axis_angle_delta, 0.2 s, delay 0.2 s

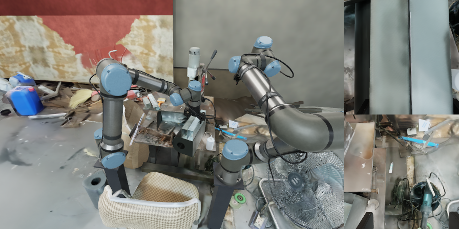R 379 -429 479, 47 0 -88, -3 -100 -1, 88. L 296 -142 213, 22 -7 -97, -29 -96 0, 87. Camera -676 -146 906, 82 14 -55, 17 -99 0

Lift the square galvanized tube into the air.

left position: -0.1 0.1 2.3; rotation: -0.63 0.52 -0.57 0.1; gripper: 8.8
